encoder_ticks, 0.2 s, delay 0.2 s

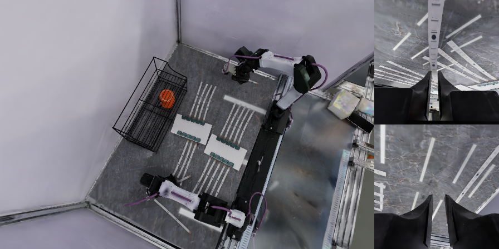R joints -22 91 59 -46 -10 -43, 270 -409 70, 25 8 -97, 37 -93 2, 19. L joints 2 125 96 -68 7 -44, 362 276 44, -13 -13 -98, 74 -68 -1, 8. Camera 305 291 1142, 12 -28 -95, -91 -42 1
1797,3084,2717,1521,1940,1558,19,2076,3474,3141,1271,2128,1544,8

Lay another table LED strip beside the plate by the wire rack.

1655,3107,2692,1518,1968,1582,24,2008,3492,3188,1279,2140,1286,0
